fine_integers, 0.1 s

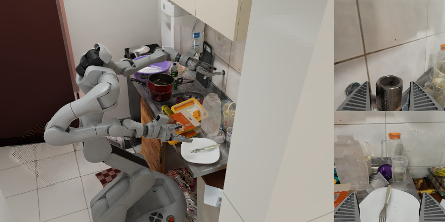R 359 -254 184, 93 1 -36, 1 -100 -1, 119. L 766 206 258, 68 -70 -21, -73 -68 -6, 74. Camera -221 -1446 1234, 30 77 -56, 93 -37 0
35884,-25426,18402,-25804,27,-17649,11887,76551,20627,25792,19440,-9005,16145,7368

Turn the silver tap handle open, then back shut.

35884,-25427,18402,-25804,27,-17649,11887,76860,20425,25815,19441,-8980,16185,7414
